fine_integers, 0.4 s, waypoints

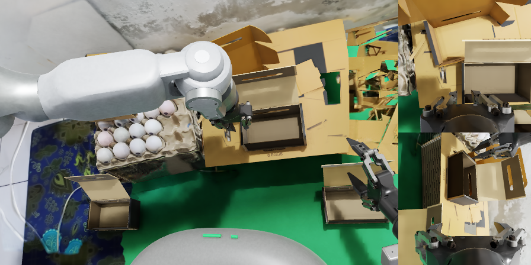R 367 -259 269, 74 47 -47, 51 6 86, 97. L 440 -24 247, 3 1 -100, 12 -99 -1, 26. Camera 161 -203 1006, 32 33 -89, 10 -94 -32
36670,-25861,26852,13901,19624,13312,9653,44019,-2411,24747,-31278,-1921,-556,2582

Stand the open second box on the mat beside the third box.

36588,-25955,26664,13889,19650,13313,9657,44159,-2307,24366,-31276,-1929,-593,2104
